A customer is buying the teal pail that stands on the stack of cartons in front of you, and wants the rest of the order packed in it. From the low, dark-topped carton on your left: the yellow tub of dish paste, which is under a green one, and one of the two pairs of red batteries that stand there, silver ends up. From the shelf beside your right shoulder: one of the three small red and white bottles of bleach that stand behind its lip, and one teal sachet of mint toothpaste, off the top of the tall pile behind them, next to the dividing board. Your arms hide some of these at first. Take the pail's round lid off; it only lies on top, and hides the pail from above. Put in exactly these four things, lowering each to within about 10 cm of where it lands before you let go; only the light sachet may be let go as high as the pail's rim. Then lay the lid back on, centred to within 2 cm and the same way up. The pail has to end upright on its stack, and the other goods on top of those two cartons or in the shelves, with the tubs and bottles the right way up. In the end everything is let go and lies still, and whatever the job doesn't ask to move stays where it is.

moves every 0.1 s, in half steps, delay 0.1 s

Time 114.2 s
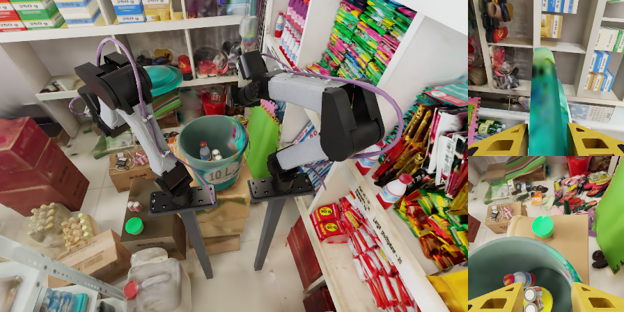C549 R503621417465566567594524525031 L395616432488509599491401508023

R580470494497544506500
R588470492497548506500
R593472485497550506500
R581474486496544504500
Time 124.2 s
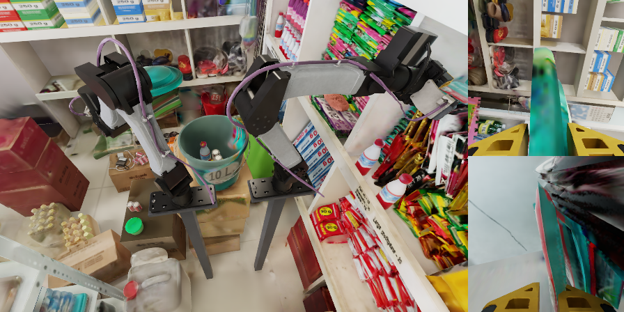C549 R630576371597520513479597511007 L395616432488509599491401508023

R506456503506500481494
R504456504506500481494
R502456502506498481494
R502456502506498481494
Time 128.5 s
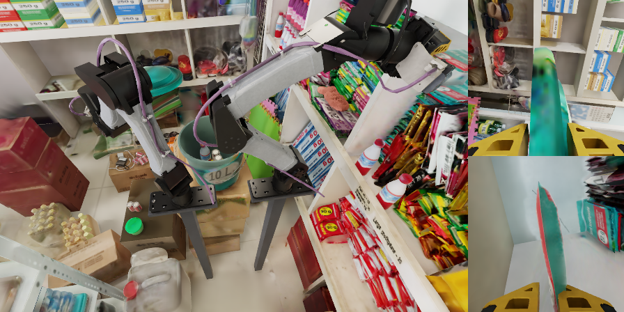C549 R603551360598515510484598513008 L395616432488509599491401508023

R437568472481506550493
R448564477482504544493
R443572473481504548493
R439578470479506554493
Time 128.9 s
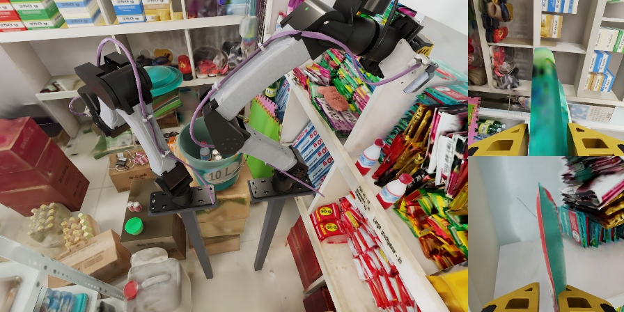C549 R593553357595529507470595507008 L395616432488509599491401508023

R449566475482504546493
R464582483479500548493
R481606486473498555493
R489622493470492561493
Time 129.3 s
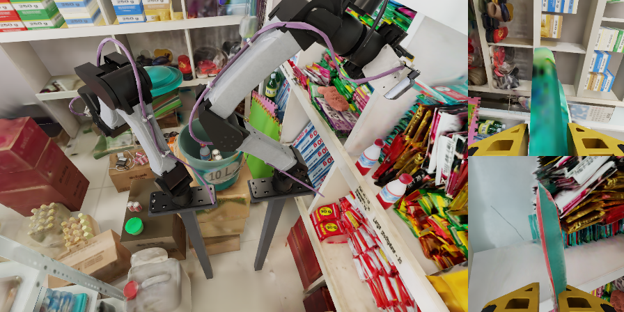C549 R584560353588547502453588500008 L395616432488509599491401508023

R495630494468490561493
R496636498466486562493
R490640501466482560493
R481632510467476557493
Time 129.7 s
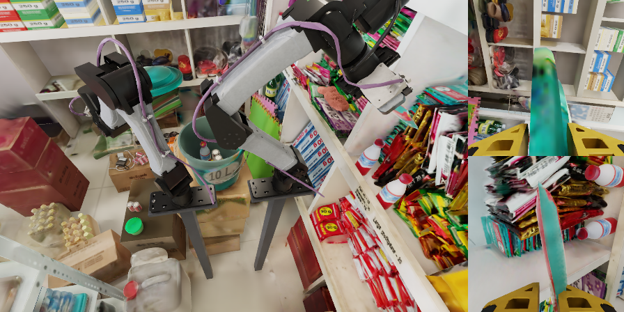C549 R583573353577564501437576487008 L395616432488509599491401508023

R473626513469472553493
R466618519473466551493
R460614524473464549493
R455606530476458542493
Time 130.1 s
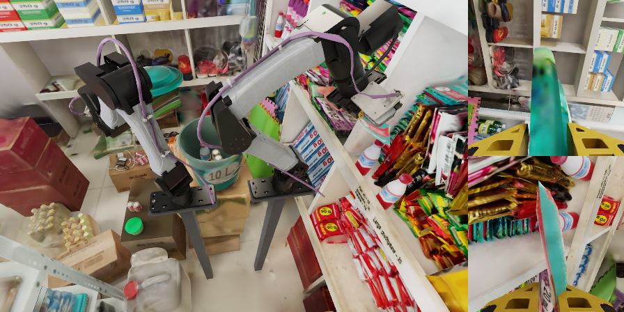C549 R580587357562578504427560468008 L395616432488509599491401508023

R447600537480456540493
R443592536485456534493
R439582538489454529493
R436576540493452527493
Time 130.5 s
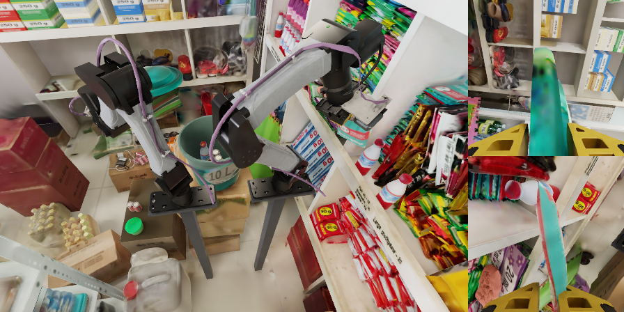C549 R574598364550586513431548447008 L395616432488509599491401508023

R434570545494452525493
R434566545496452524493
R434560545498454522493
R434554543502458522493
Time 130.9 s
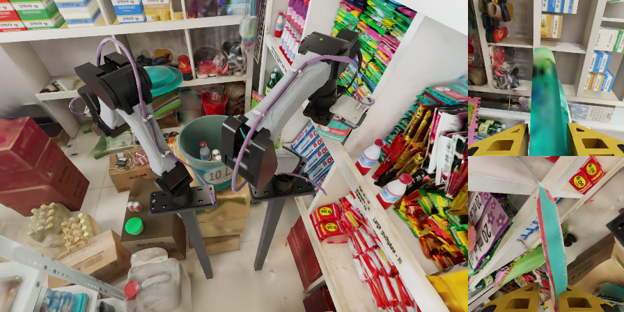C549 R565605372539588526447545428008 L395616432488509599491401508023

R434548545504458520493
R434542545506460520493
R432540545508460517493
R430536543508460517493
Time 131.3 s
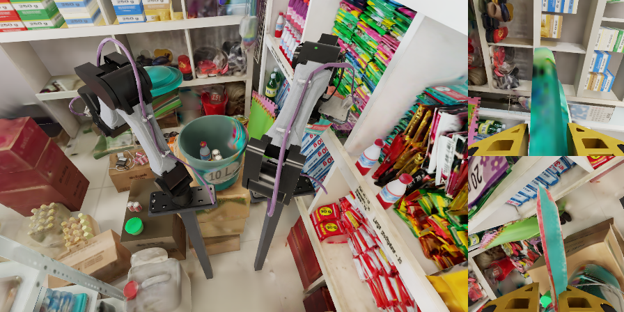C549 R555608380525588539467546418008 L395616432488509599491401508023

R428534541508460517493
R427530539506462520493
R425528537506460520493
R419526534506460520493
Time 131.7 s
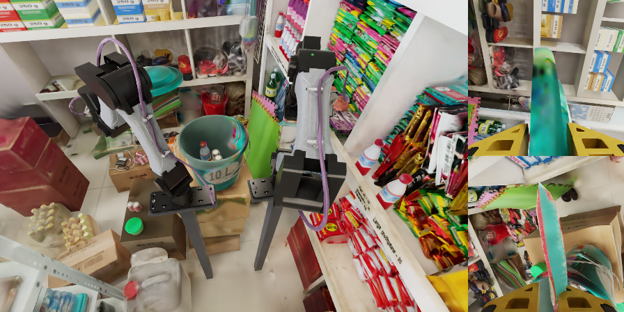C549 R544609386509586550487551415008 L395616432488509599491401508023

R415526532504458518493
R412524529504458518493
R412522527502458516493
R410524523500458516493
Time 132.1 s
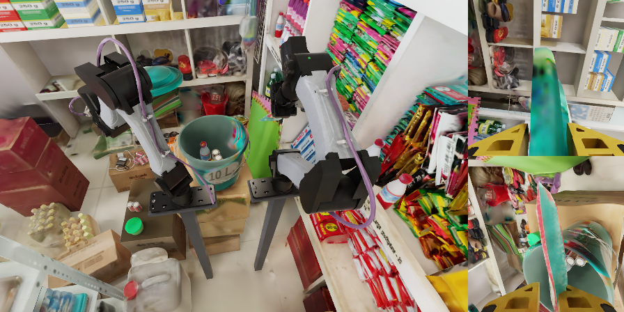C549 R531609390489582556506557418008 L395616432488509599491401508023

R406524523499456514493
R404528521497456512493
R402528521497456510493
R429528515495470507493
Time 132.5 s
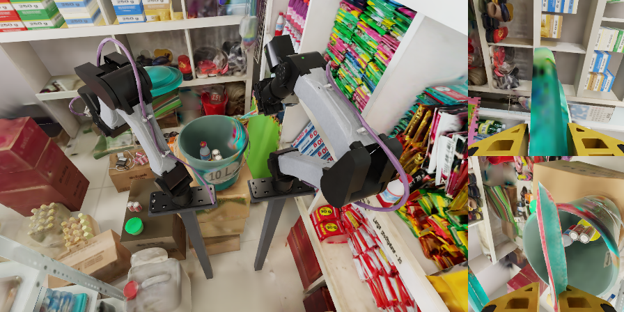C549 R517608393470579554524561424008 L395616432488509599491401508023

R429534515496470502493
R425538515498466500493
R435540512496468498493
R431548517496468496493
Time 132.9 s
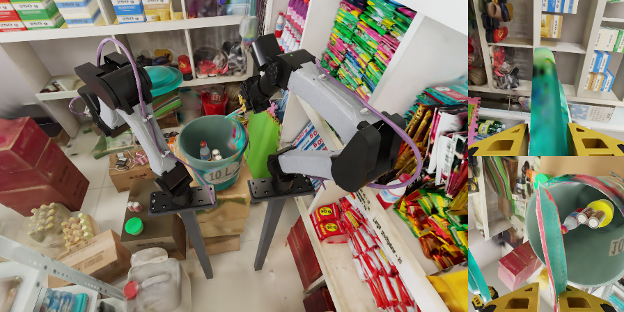C549 R505609396458577548537563431008 L395616432488509599491401508023

R427554517500464496493
R431554511500466496493
R444572507498470496493
R456590506498476496493
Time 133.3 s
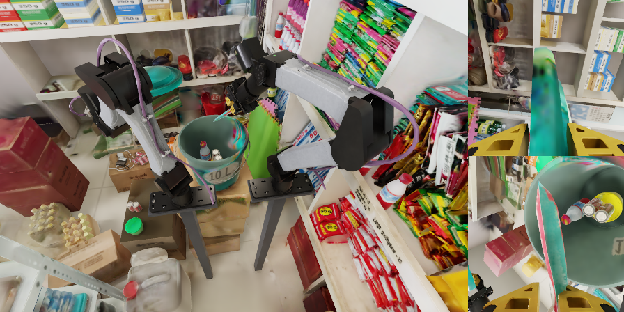C549 R497613398454578543547562437008 L395616432488509599491401508023

R464592501498480496493
R472600499498484498493
R480602498498490500493
R488590497498492500493
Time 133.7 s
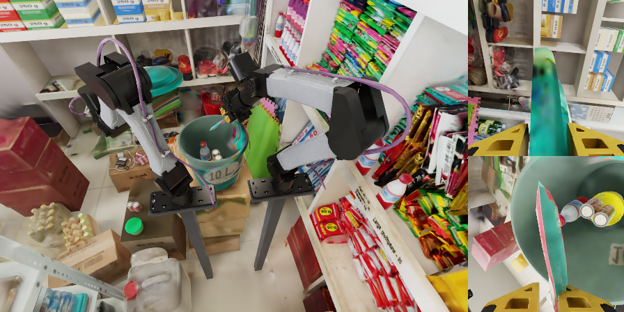C549 R493625399452578540553562441008 L395616432488509599491401508023

R489592495496494500493
R490594497
R493590493
R495588490
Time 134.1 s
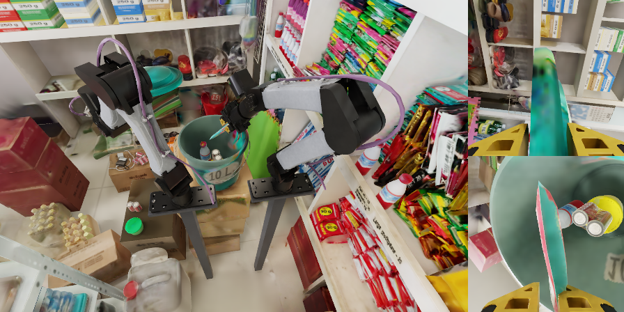C549 R492637400452579539553561442008 L395616432488509599491401508023

R493578493
R493562493
R497546488
R497528488498496500523
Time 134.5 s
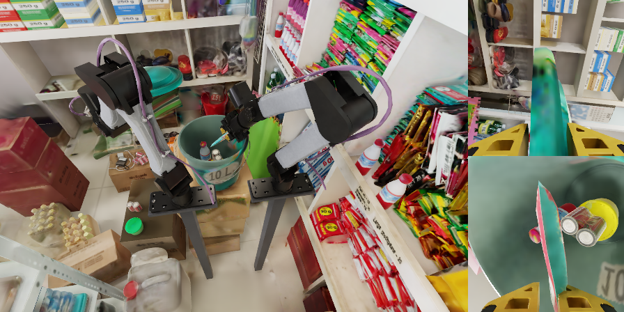C549 R492645400452578539553562442008 L395616432488509599491401508023

R500528484496496498523
R504532480494496497518
R508536477491496495500
R508532477491496495500
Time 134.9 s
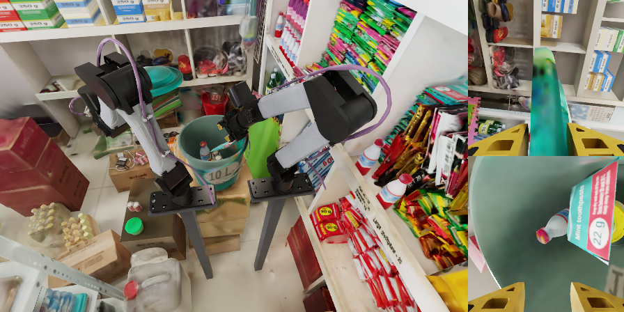C549 R491646401451577540553564444029 L395616432488509599491401508023

R505522485494498497500
R501510492
R500504496
R500478498
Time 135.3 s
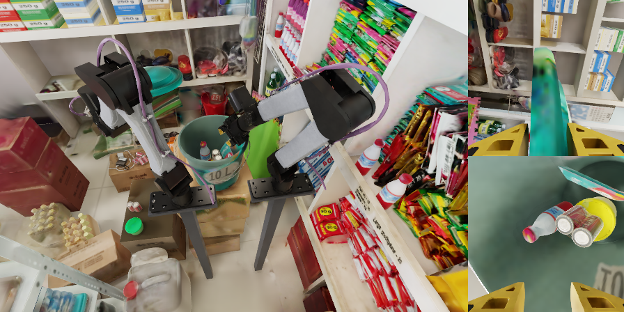C549 R492649399451579538554561443029 L395616432488509599491401508023

R500454498
R500416500
R498382504
R500388502
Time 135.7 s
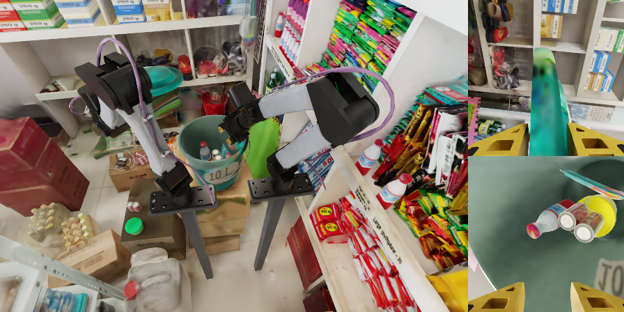C549 R491642399451578538554562443029 L395616432488509599491401508023

R509414491494500497500
R514460483489500493500
R514480483491500493500
R513488489494502497500
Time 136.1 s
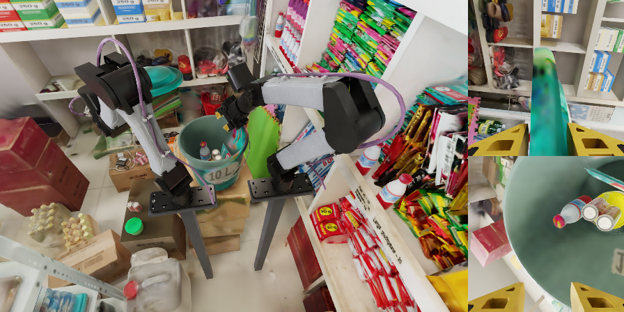C549 R490631400450578538554563444029 L395616432488509599491401508023

R509482493
R506478497
R504478500
R502478502
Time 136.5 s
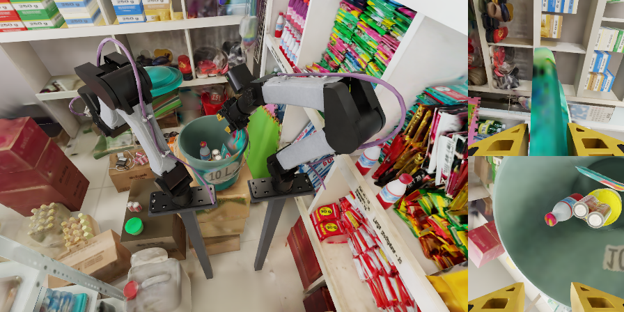C549 R491631399451579536555560442029 L395616432488509599491401508023

R502486504
R502494502
hold
hold
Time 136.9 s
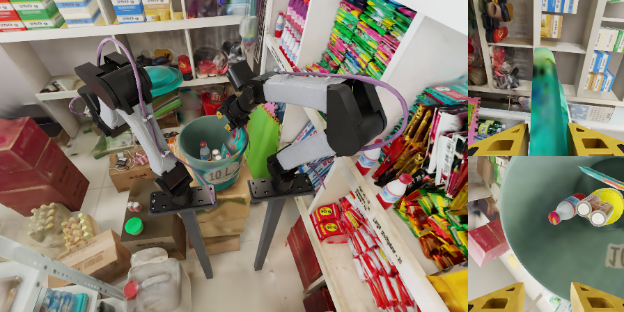C549 R491629398451579537555561442029 L395616432488509599491401508023

hold
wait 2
R518496516502510502500
R537496531502520502500
R559494545504532502500
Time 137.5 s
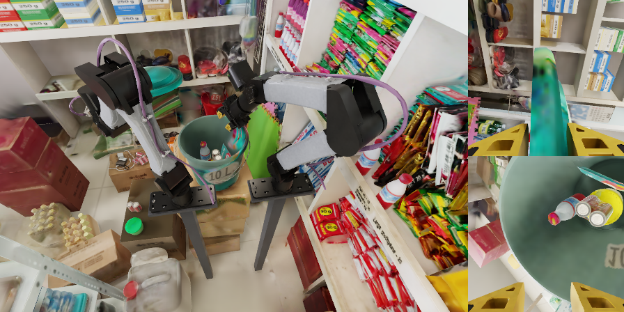C549 R492629400451579538553561441029 L395616432488509599491401508023

R571496547502536502500
R564500540502532500500
R568502538502532500500 L519502492500508500490
R572504533500532500500 L538504482500516500490
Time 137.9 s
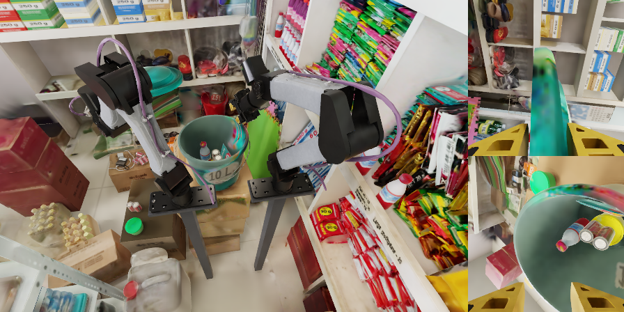C549 R503627407458577548541563434029 L395616432488509599491401508023

R571504529500532500500 L548504479500520500490
R571504523500532500500 L569500469500530502490
R568504520500530500500 L583488464503536506490
R572506517500532500500 L593482459505540508490
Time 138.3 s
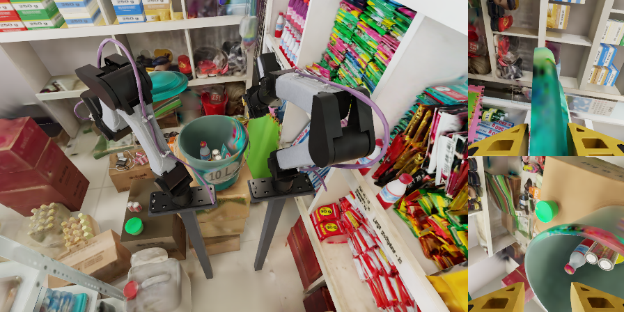C549 R514626413468576557527565429029 L401619429496511599488401511023

R574508513500532498500 L600488456503544506490
R573508509500530498500 L604494456503546506490
R573510507500530498500 L602498454500546504490
R565512504498526500500 L604504454498546502490
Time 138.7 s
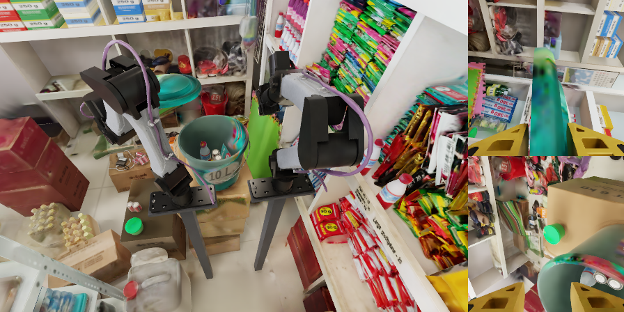C549 R526624417478574563514566427029 L413617423513509599492401510023

R550514499498522500500 L606508452498546500490
R540514498498516500500 L606512450498544498490
R524514496496510500500 L608516449496546496490
R514516495496506500500 L610518449495548494490
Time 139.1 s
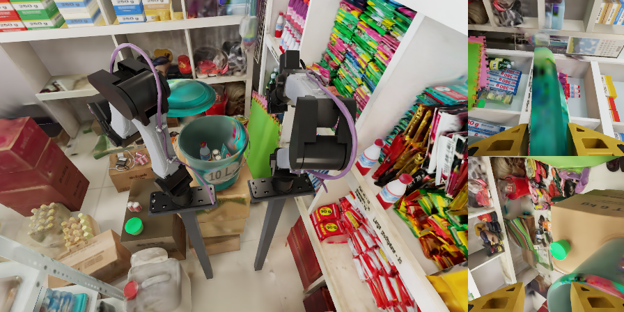C549 R534624418486574566505567426029 L426617417531509595497401511023

R504516496 L592516455495542494490
R503516494 L590532457493540491490
R503518494 L590544457493538489490
R504516496 L581556460493532489490
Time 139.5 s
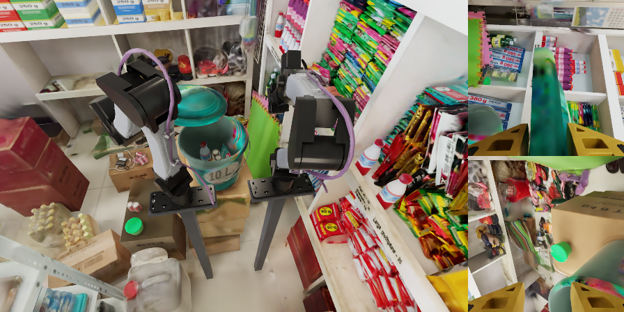C549 R535624418486574566505567426029 L436618413545511589502401511023

R502516496 L567558463495528488490
R501516494 L555554469497522488490
R502516496 L548550473497520486490
R502510498 L542534476499516486490
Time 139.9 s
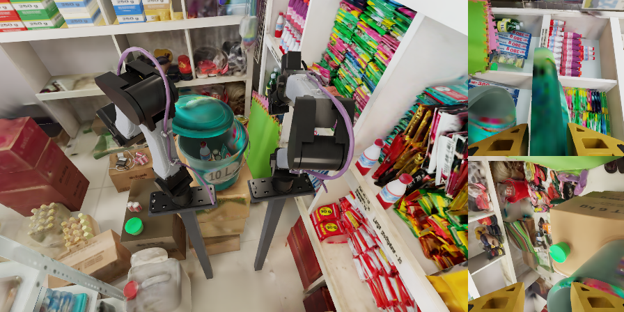C549 R535625417487575565504566425029 L442626410552513585504401514023

L536524480501516486490
L534520481501514486490
L531520483501514488490
L531518483503512490490
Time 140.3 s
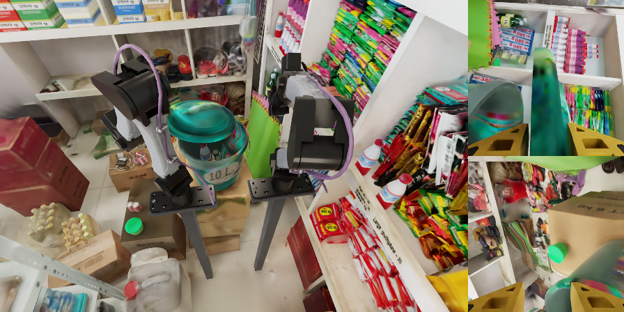C549 R535626417487575565504566425029 L443630409553514584503401515023

L529516485503512490490
L529518485503512488490
L527510485503512488490
L527504485503512488490
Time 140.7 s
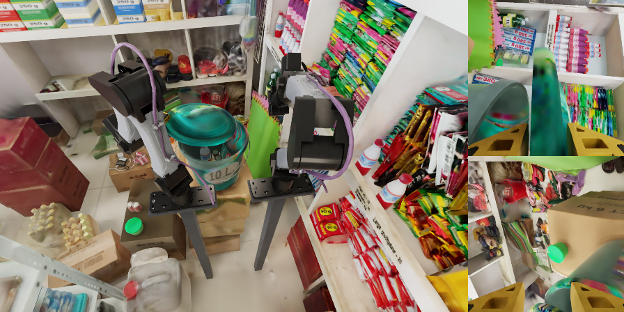C549 R535626417487575565504566425029 L443634409553514583504401515023

L529498485501512486490
L529498485501512486490
L529500483500512484490
L529500483500512484490
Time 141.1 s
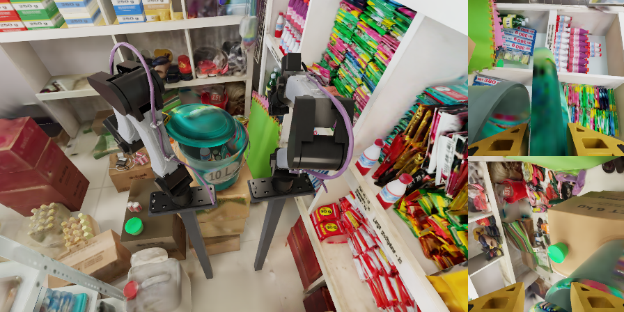C549 R535626417487575565504566425029 L443634409553514583504401514023

L525500486499510486490
L517496490499508490490
L510496495499506492490
L506498495
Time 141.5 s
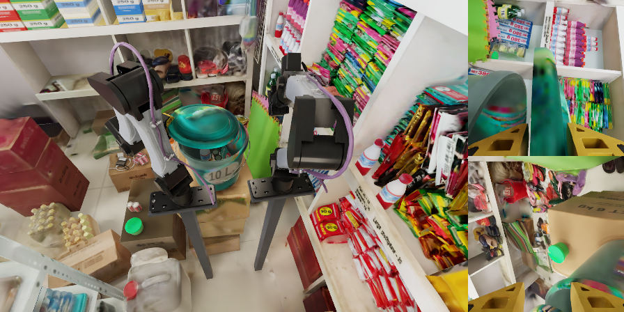C549 R535626417487575565504566425029 L446634408557511581500401513023

hold
hold
L496500502
L494498505
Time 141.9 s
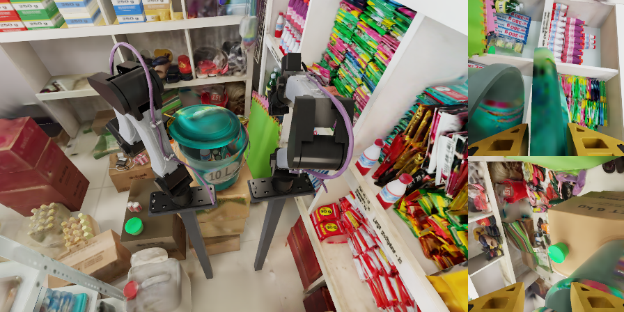C549 R535626417487575565504566425029 L447634407559510580497401514023

L494496505
L494498505
L496498502
hold
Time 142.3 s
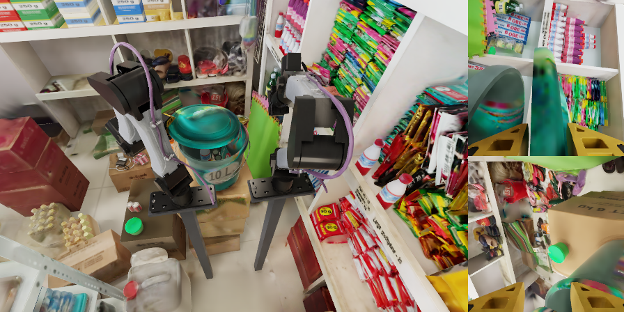C549 R535626417487575565504566425029 L447634407559510580498401514023

hold
L500518500
L500536500
L500550500
L500554498
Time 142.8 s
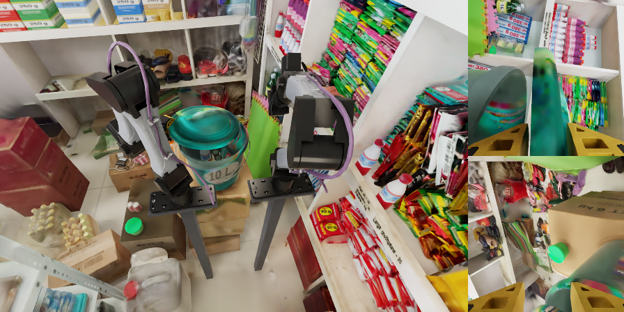C549 R535626417487575565504566425029 L446637407559510580496401515023

L500550498505498508490
L502548496507498509490
L502534496505496510520
L500528498499494508520
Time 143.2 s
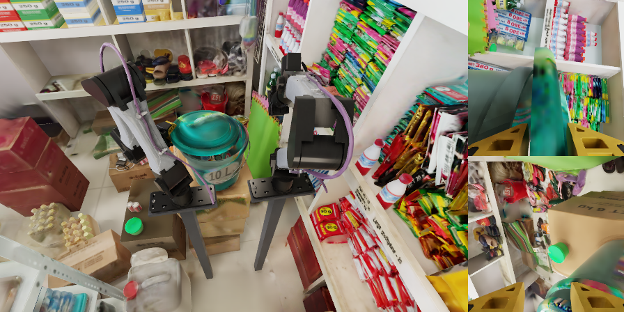C549 R535626417487575565504566425029 L447643407561507579496401512024

L498522498495490507518
L496516498495492507500
L498518498492492505500
L498518498492492503500
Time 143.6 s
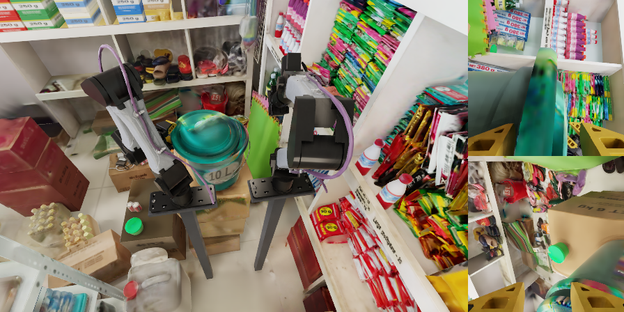C549 R535626417487575565504566425029 L447644407561507579498401510042

L500516498492492503500
L500512498494494503500
L498506500
L496502502
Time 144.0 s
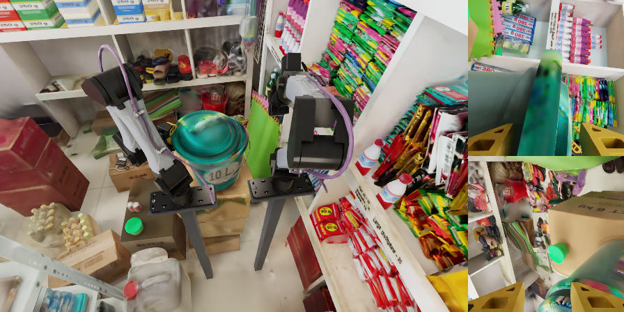C549 R535626417487575565504566425029 L447646407559510580498401514042

L478502496500492500500
L457502490500482500500
L461502490500484500500
L459502488500484500500
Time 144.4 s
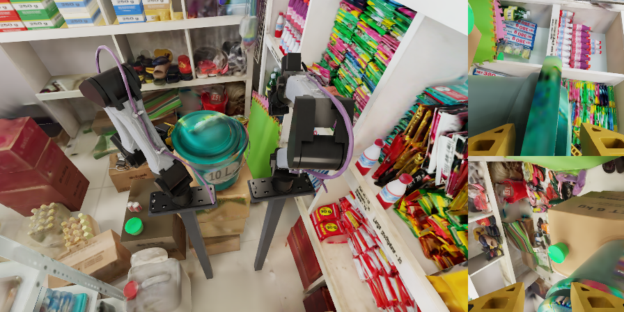C549 R535626417487575565504566425029 L444646406554511583498401514042

L465502489502486500500
L463502488502486500500
L467502489502488500500
L473498493502490500500
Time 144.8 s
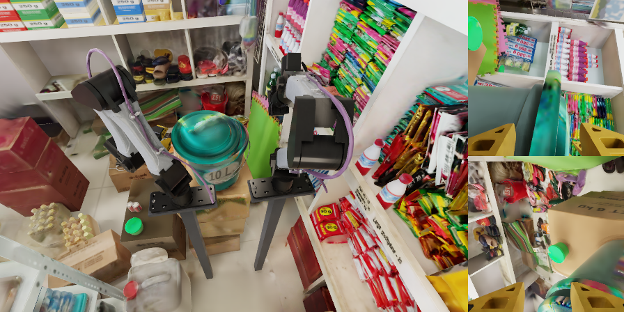C549 R535626417487575565504566425029 L437647404546511588496401514042

L477498494502492502500
L479498494502492500500
L479498492502492500500
L479498492502492500500
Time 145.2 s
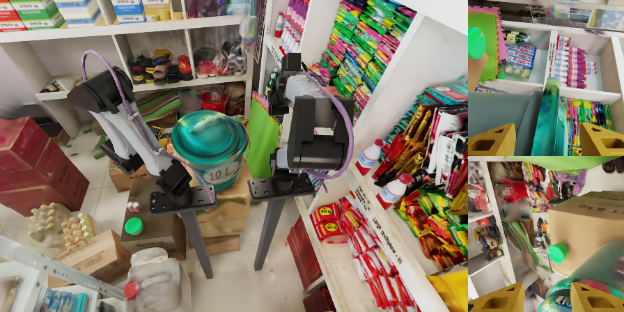C549 R535626417487575565504566425029 L435647403542511590496401513042

L481498492500494500500
L489498495500496500460
L494498497500498500460
L494494501502500502480
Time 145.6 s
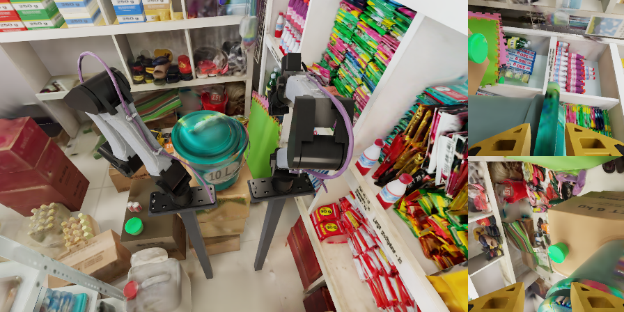C549 R535626417487575565504566425029 L433648402539511591495401514010

L494494501
L494494501
L494494501
L494494501
L496494500
L496494500
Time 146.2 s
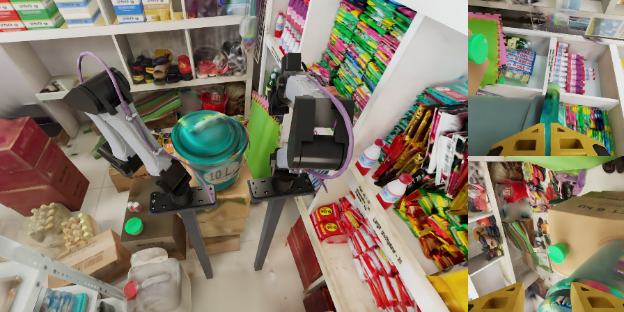C549 R535626417487575565504566425029 L432648402539511591495401514000

L498494500
L500496500
hold
hold
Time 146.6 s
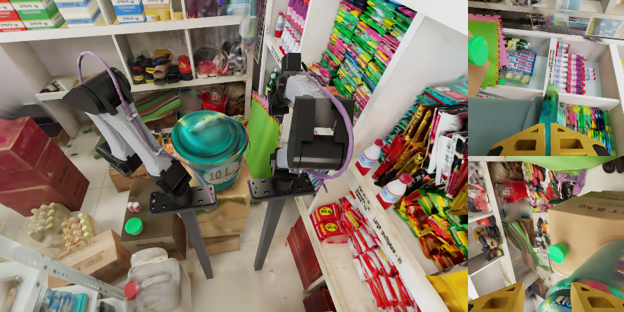C549 R535626417487575565504566425029 L431647402539511592496401513000

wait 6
L519498506500508498500
L535498513500514498500
L548498518500520500500
L556498519500524500500
L550498515500520500500
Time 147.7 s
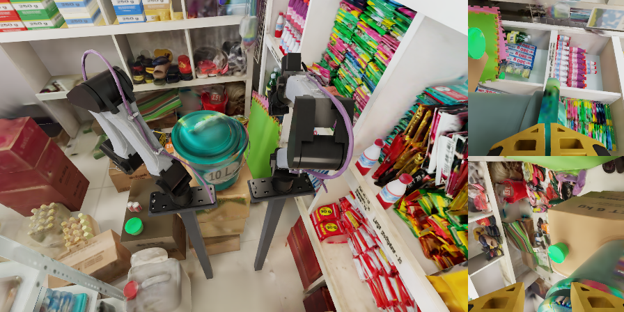C549 R535626417487575565504566425029 L436647404545511589497401514000

L543500512500518498500
L541500510500516498500
L541500508500516498500
L543500508500516498500
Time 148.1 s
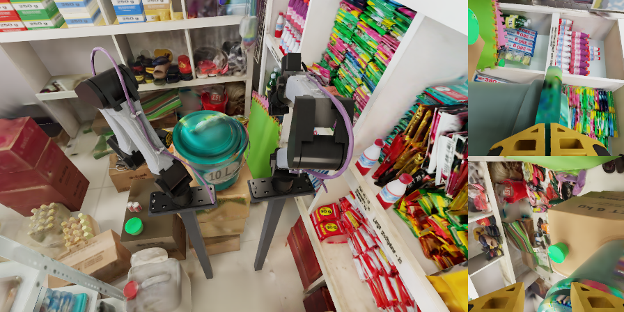C549 R535626417487575565504566425029 L442647406553511584499401513000

L543500508498516498500
L532502503498512496500
L520504500498506496500
L510504499
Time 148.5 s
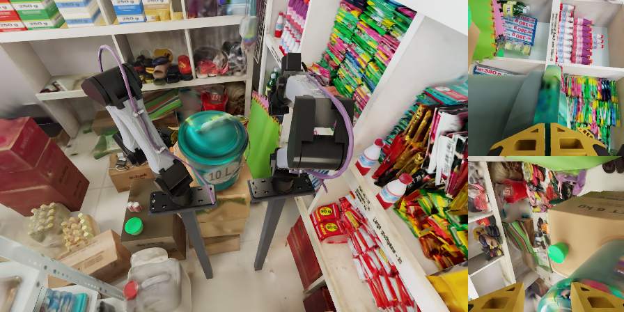C549 R535626417487575565504566425029 L447647407559510580500401513000

L510502499
L491504493498494496500
L473506487495486494500
L446488479496476496540
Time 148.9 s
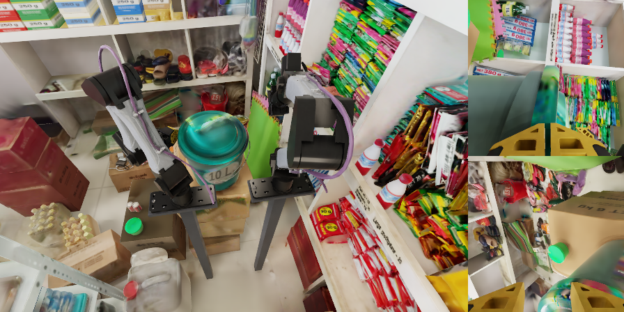C549 R535626417487575565504566425029 L446646407558510581500401512000

L427468473498468496540
L427442471498468498540
L433428472498470496521
L452438477495478492513
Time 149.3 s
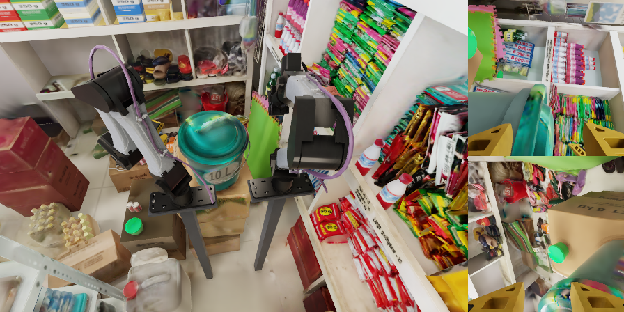C549 R535626417487575565504566425029 L435640403543510590500401511052

L462452482495482490500
L479476488495490486500
L491492493495494488500
L496500498495498488500
